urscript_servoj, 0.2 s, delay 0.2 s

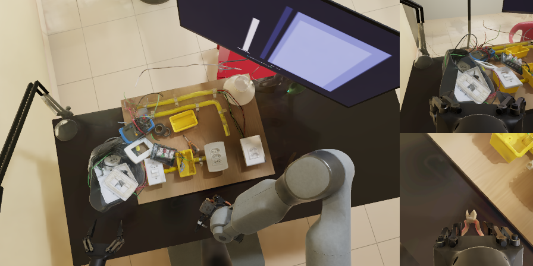R joints 38 76 -114 123 137 -7 40, 252 -42 2, 8 9 -99, 72 -69 0, 45. L joints 116 -69 -72 -136 -24 32 31, 306 329 174, 80 -23 -56, -28 -96 0, 89. Camera 414 -28 1111, 13 -4 -99, -25 -97 0
servoj([0.6621, 1.3279, -1.9869, 2.1433, 2.3829, -0.1274, 0.7067]) # right
rq_move(128) # right
servoj([2.0160, -1.1994, -1.2519, -2.3683, -0.4229, 0.5609, 0.5490]) # left
rq_move(0) # left

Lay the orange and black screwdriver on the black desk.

servoj([0.7143, 1.3034, -1.9631, 2.1736, 2.4250, -0.1547, 0.7047]) # right
rq_move(125) # right
